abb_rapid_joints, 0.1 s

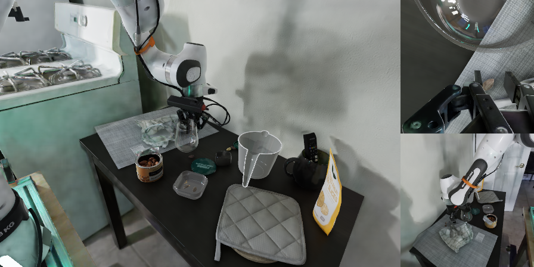R joints 13 39 -3 -106 1 144 -10, 621 115 22, -3 -1 -100, -33 94 0, 35. Camera 91 -429 502, 61 58 -54, 70 -71 4
MoveAbsJ [13.4,39.0,-3.0,-105.6,1.4,143.8,-10.1], vmax, fine, tool0;
g_MoveTo 34.7;

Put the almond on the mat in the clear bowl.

MoveAbsJ [12.9,40.6,-2.7,-104.7,1.8,145.8,-10.6], vmax, fine, tool0;
g_MoveTo 34.3;
